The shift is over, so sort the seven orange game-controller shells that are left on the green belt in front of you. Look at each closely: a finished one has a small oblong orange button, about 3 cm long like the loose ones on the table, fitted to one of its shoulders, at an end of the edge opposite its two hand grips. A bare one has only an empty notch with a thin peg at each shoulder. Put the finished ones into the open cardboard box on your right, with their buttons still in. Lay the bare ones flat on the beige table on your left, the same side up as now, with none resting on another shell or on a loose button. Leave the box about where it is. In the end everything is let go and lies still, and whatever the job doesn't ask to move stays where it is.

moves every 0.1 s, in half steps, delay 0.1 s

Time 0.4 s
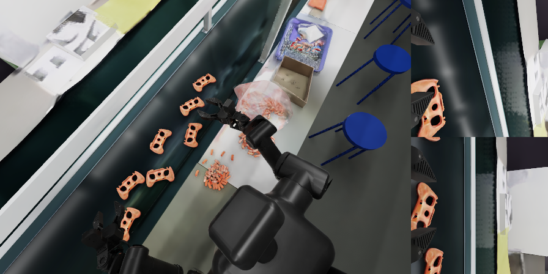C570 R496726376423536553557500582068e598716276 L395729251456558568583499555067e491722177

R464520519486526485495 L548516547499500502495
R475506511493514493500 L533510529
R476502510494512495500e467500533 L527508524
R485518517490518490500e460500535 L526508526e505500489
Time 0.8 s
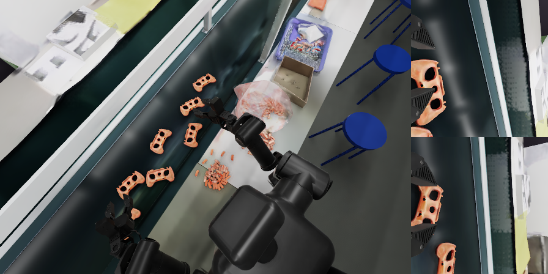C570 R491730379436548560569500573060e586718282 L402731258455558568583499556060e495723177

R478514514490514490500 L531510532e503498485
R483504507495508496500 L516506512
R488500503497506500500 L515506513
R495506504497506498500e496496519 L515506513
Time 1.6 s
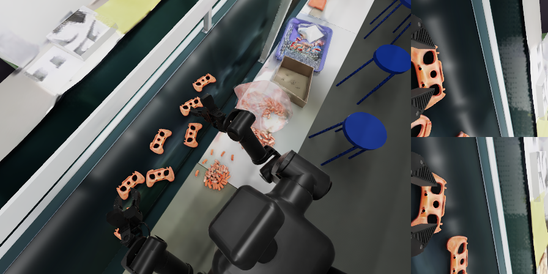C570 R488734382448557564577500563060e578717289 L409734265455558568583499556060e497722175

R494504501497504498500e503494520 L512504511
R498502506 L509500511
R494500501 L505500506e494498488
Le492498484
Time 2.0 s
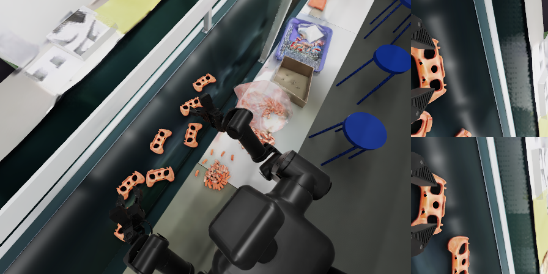C570 R488735383450559564579500562060e578717291 L411734268456559568583499556060e497722175

L498500496
hold
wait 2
R489510515 L491510513
R479522529 L480522528
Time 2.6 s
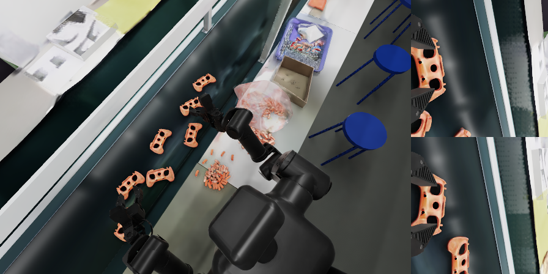C570 R487735383450558564579500562060e577716292 L411735267455559567583499556060e496722174

R473530537 L475532541
R469534539 L474536546
R473534534e497486538 L478536541e469498502
R477534528e503486537 L483536534e466496493
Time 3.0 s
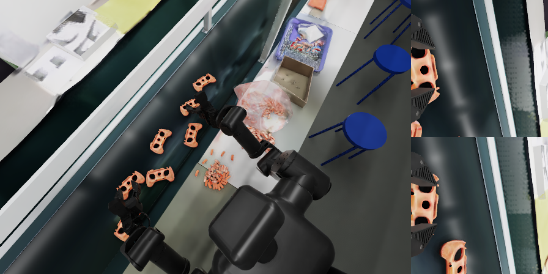C570 R481741390450558564579500562060e575715296 L406741275455559567583499556060e493722178

R488534521 L484534515
R490532510 L495534514
R494526505 L497526508
R498520503 L499522504e487496481
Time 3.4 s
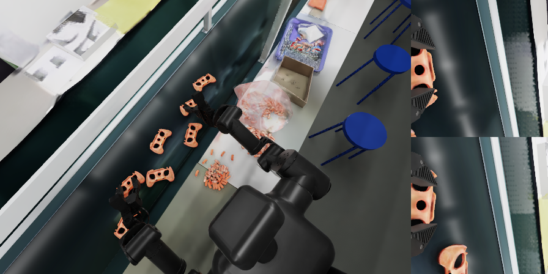C570 R478748394450559564579500562060e575713301 L403748278455559567583499556060e489722177

R500510500500500500468e512496511 L500512503500500500468e480496476
R500504500500500500468e514494515 L500508497499500502468
R503502502501500498476 L503504502500502500476
R503504500498500499485 L503504502500502500484
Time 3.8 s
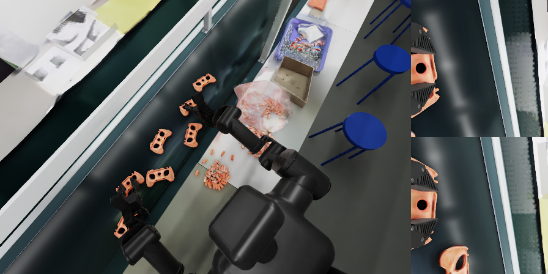C570 R478749394450558564579500562043e576713302 L403749279455558567583499556045e487721174

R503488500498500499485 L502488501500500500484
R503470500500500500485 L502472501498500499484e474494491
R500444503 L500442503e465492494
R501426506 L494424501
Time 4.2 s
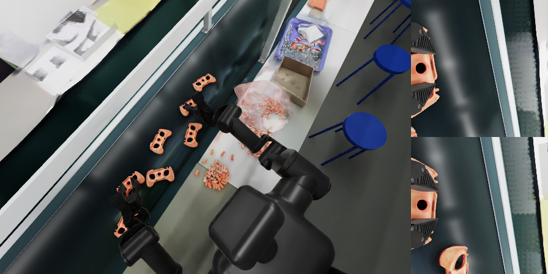C570 R478746393450559563579500562043e576712303 L404746279456560567583499556045e484721174

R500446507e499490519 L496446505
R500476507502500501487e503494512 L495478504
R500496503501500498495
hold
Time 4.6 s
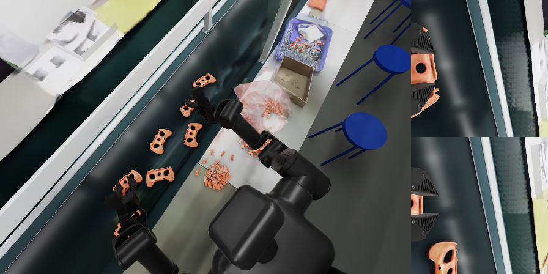C570 R479738394450559564579500562028e575711305 L403738279455559567583499556045e481720175

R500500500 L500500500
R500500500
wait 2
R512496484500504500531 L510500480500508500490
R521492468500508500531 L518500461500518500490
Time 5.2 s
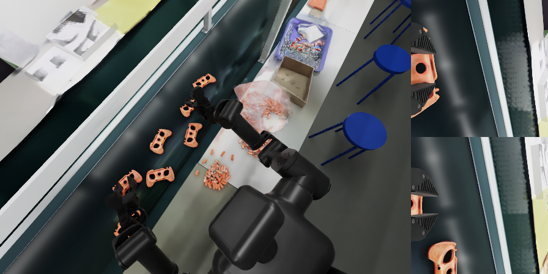C570 R479737393451558565580499561035e576712303 L404738278457559569585499553045e481719171

R527490453499510502524 L520500442499522502490
R532488449499512502509 L523500435499526502490
R527490456499510502500 L525502432500526500490
R520492465499506502500e522506484 L524502433497526500490
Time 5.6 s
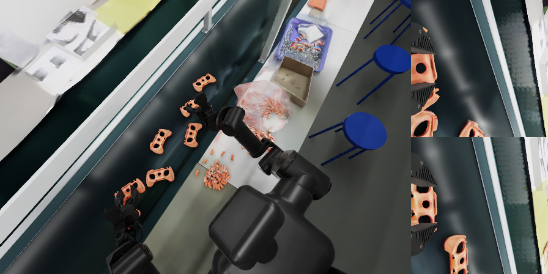C570 R484735385456558568584499555058e577715297 L409737268469559575592499539045e479715157

R513496482e524498505 L527502433497526500490
R505500496 L524500433499526502490
L525506432500526500490
L523508430498526499490
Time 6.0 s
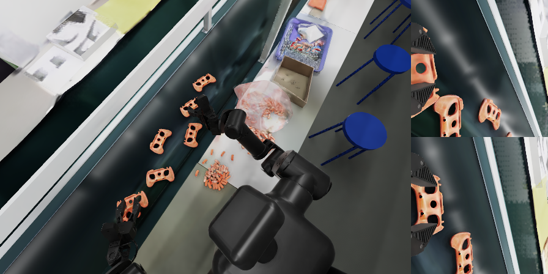C570 R486734382457558569585500553058e580715296 L416737253487558580599500516045e479706140

Re514494515 L526508430497526500490
Re516492519 L527504433497526500490
R503502502 L531506434498528499490
L531504436498528499490
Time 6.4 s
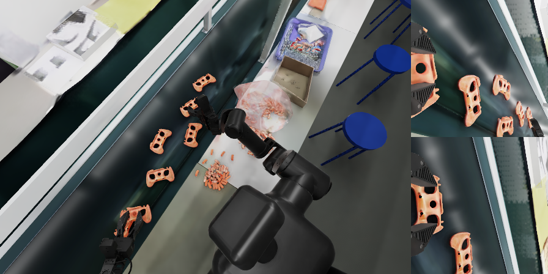C570 R487734382457558569585500553058e581714297 L422737240505558581600500494045e481698130

L533506437497526500490
L536504440499528502490
L541506441498528499490
Re513492517 L540506442498528499490
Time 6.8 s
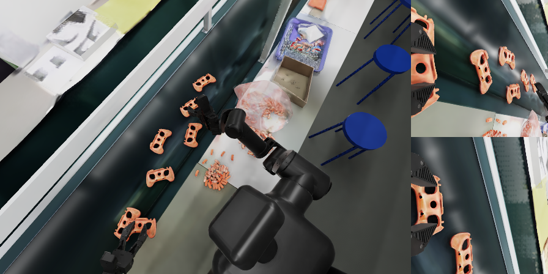C570 R487734382457558569585500553058e582714298 L430737230520558579597500476045e482694126

Re513492517 L543504445497528500490e509492491
L544504446497528500490e510494493
L545502448500528500490
L543504447500528500490
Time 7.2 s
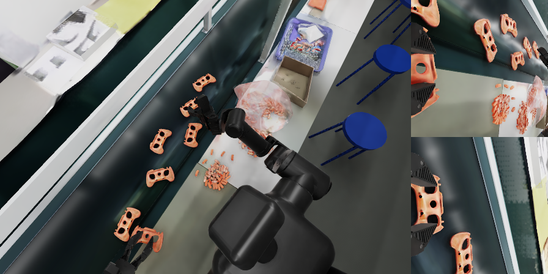C570 R487734382457558569585500553058e583714299 L441737217539559571588500452045e483691123

L545504448500528500490
L546504447498528499490
L541516453498526499490
Re507494510 L531526464500520500490e481472489
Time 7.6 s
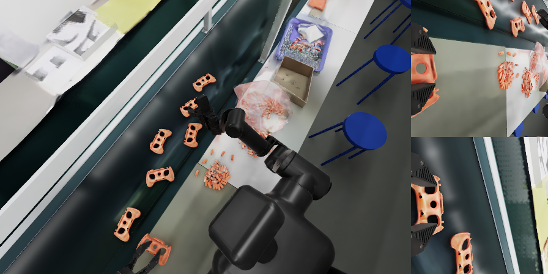C570 R487734382457558569585500553058e583713300 L450738207553559562576500435045e483688122

Re509494511 L523524475498514499490e478468486
L516526482497508498490
L509528491
L505528494500502500490
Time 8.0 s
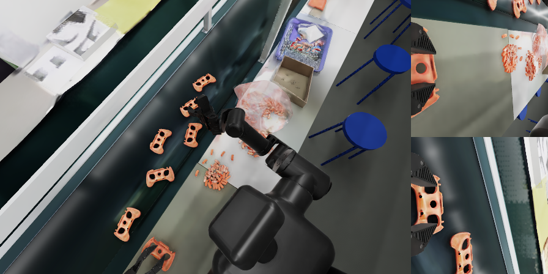C570 R487734382457558569585500553058e584713301 L454742204557559558572499430045e480685120

L504520495e481484496
L501516498e476480495
L504516495
L504516498
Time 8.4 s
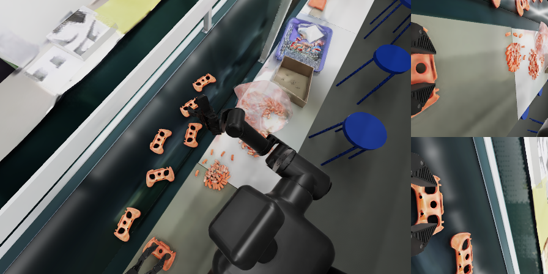C570 R487734382457558569585500553058e584713301 L454746203557559558571500430045e477683120

L501516498
L498510499
L498508499e488492499
L500508500e487492501
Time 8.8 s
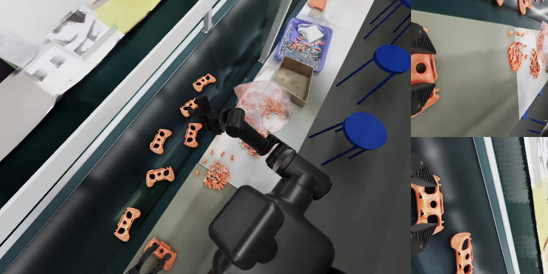C570 R487734382457558569585500553058e584713301 L454748203557558558571500430045e477684121

L502508497498502499515
L501504498498502499515
L500500500500500500512
L501500498500500500505
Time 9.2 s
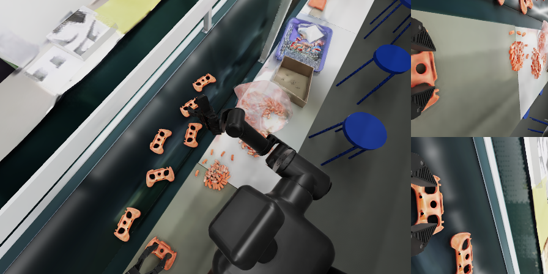C570 R487734382457558569585500553058e584713301 L454749203557559557571500429055e475683121

hold
hold
hold
R491512513500498500500 L500480500
R481524526500494500500 L500458500
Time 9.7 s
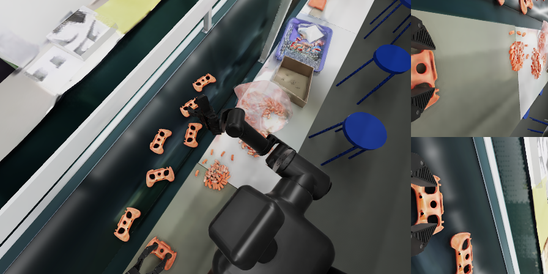C570 R486735382456558568584500554058e584712302 L454748203557559557571499430058e476682120

R477530535500492500500 L493448507499488502500
R475532541501490498500 L485446511499476502500
R479534536501492498500 L481462513500466500500
R483532530500494500500 L477480515500462500500
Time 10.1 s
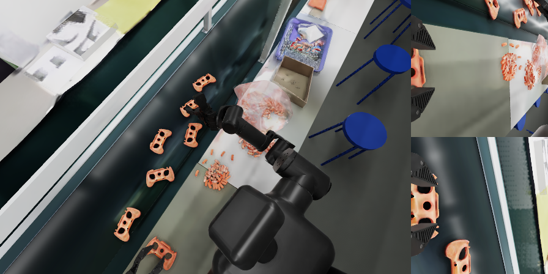C570 R482742389453559566581500559058e584710306 L451739205550559564579499439058e482679117

R488530516 L478492516500462500500
R493526513 L477494518500462500500
R494522505 L478496516500462500500
R494516501 L478496516500464500500
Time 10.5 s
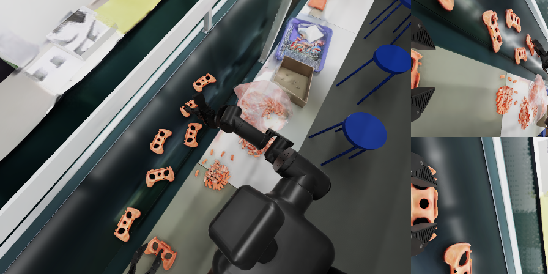C570 R480749393451559565580500560058e583710308 L445737209526559576595500468058e495679115

R496506499500498500469 L478496516500464500500
R496500499500498500469 L478496516500462500500e560512509
R499498502502500501477 L481496516500462500500e561514512
R497498500502500501486 L477494518500462500500
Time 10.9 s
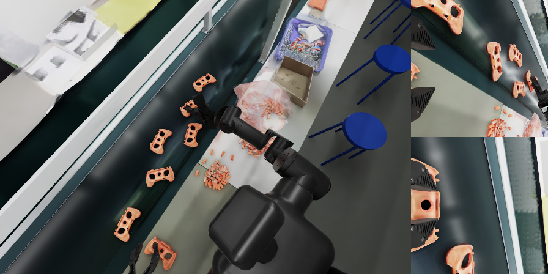C570 R480750393451559564580500560043e582710308 L441737212507559581600499492058e505681115

R497484500500500500486 L477496518500464500500
R497466500500500500486 L480496518500464500500
R498446503 L481496519500464500500
R498438506 L480494520502464501500
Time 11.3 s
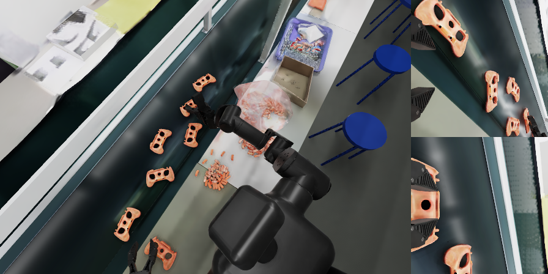C570 R479745392451560564580500561043e582709308 L435737215481560578597500524058e516684119

R500450507 L480494520503462500500
R499464509 L482494521501462498500
R499482504 L481492523502464501500
R499488504 L480490525502464501500
